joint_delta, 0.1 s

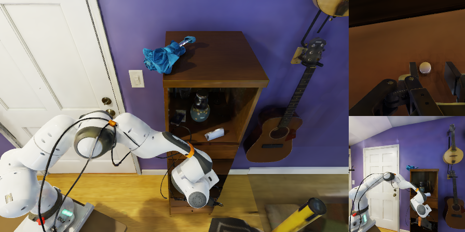R joints -38 54 -29 -92 91 119 -128, 560 460 -583, -12 72 -69, -99 -15 1, 36. Camera 624 -75 401, -26 64 -72, 92 38 0

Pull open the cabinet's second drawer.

R510514502516504524512501
